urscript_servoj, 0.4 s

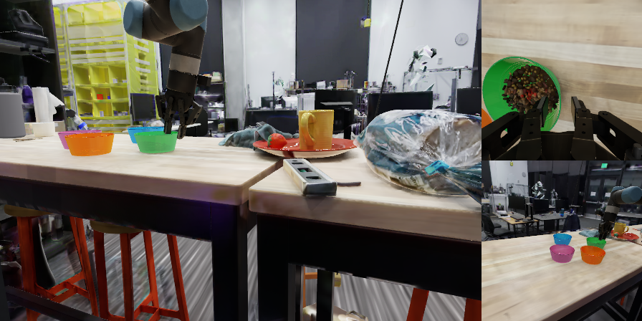R joints -208 -72 113 -125 -79 -32, 527 -70 58, -1 23 -97, 6 -97 -23, 31. Camera -182 -552 131, 91 37 -19, 38 -93 -1
servoj([-3.6243, -1.2489, 1.9687, -2.1734, -1.3717, -0.5553])
rq_move(163)

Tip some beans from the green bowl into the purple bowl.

servoj([-3.6202, -1.2396, 1.9762, -2.1889, -1.3720, -0.5596])
rq_move(196)
